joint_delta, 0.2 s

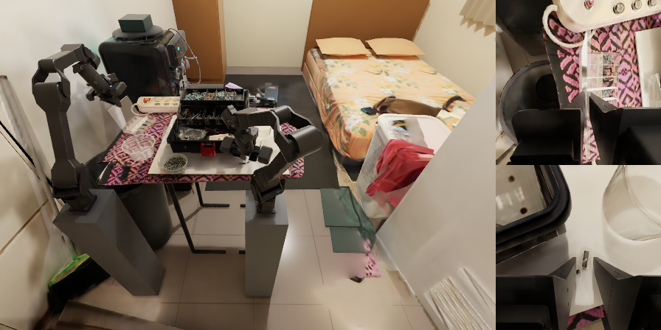R joints 31 64 31 -44 15 49, 193 -247 12, 33 -10 -94, -34 -94 -2, 20. L joints 10 127 120 -78 20 21, 450 331 92, 13 -32 -94, -23 -93 28, 1. Camera -462 -249 628, 71 0 -70, 1 -100 0

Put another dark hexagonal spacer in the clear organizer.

R494506492515499491501 L500500500500500500499
